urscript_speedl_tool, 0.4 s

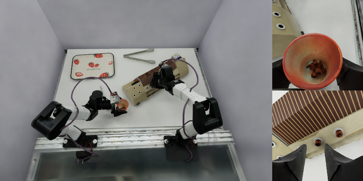R 139 850 544, -33 70 64, 93 33 13, 33. L -48 871 387, 96 22 15, 16 -1 -99, 65. Camera 958, 2 86 50, 100 -3 0

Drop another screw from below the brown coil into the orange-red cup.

speedl(in_tool([-0.006, 0.003, 0.002, -0.01, -0.03, 0.00]), a=5) # right
rq_move(155) # right
speedl(in_tool([0.000, 0.000, 0.000, 0.00, 0.00, 0.00]), a=5) # left
rq_move(138) # left
